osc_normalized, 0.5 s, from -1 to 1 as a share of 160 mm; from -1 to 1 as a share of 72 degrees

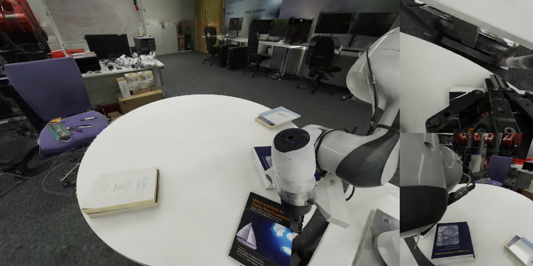R 218 96 20, -28 -15 -95, -40 92 -3, 0. Camera 228 464 562, 63 -50 -60, -64 -77 -3

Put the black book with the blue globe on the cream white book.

[0.161, 0.167, -0.002, 0.002, -0.010, 0.050, 1.00]
